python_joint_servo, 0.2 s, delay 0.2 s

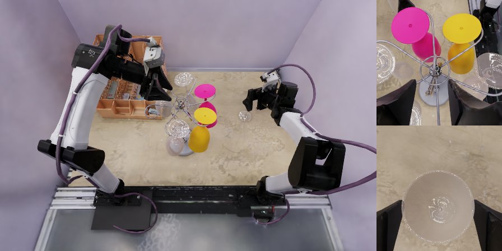R joints -10 85 51 3 -26 -13, 419 -304 158, 83 31 -47, 34 -94 -3, 89. L joints -18 97 122 -81 62 52, 272 70 391, -4 -92 -39, -100 3 2, 40. Camera -112 11 856, 48 -1 -87, -1 -100 0
right.servo_j([-0.169, 1.477, 0.886, 0.054, -0.462, -0.227])
right.gripper.move(0.089)
left.servo_j([-0.314, 1.694, 2.132, -1.416, 1.090, 0.900])
left.gripper.move(0.040)

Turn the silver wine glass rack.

right.servo_j([-0.256, 1.261, 0.840, -0.102, -0.529, -0.273])
left.servo_j([-0.426, 1.689, 1.993, -1.214, 1.068, 0.833])
